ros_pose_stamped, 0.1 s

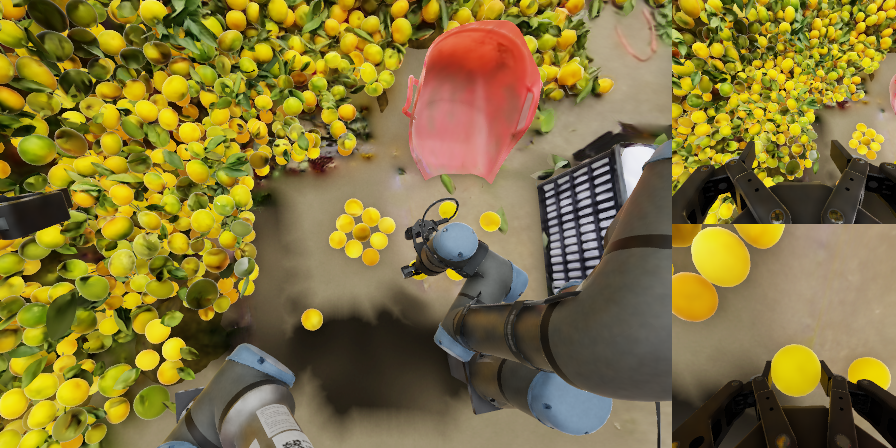R 257 -227 49, -12 -6 -99, 17 -98 4, 56. L 380 378 606, 49 -2 -87, -2 -100 0, 88. Camera 239 94 958, 20 -11 -97, -16 -98 8
right_pose: {position: {x: 0.2573, y: -0.2271, z: 0.0492}, orientation: {x: 0.994, y: 0.086, z: -0.064, w: 0.026}}
right_gripper: {position: 0.0557}
left_pose: {position: {x: 0.3797, y: 0.3777, z: 0.6065}, orientation: {x: 0.968, y: -0.011, z: 0.252, w: 0.005}}
left_gripper: {position: 0.0876}

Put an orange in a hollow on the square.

right_pose: {position: {x: 0.2906, y: -0.2203, z: 0.0984}, orientation: {x: 0.989, y: 0.134, z: -0.052, w: 0.017}}
right_gripper: {position: 0.0167}
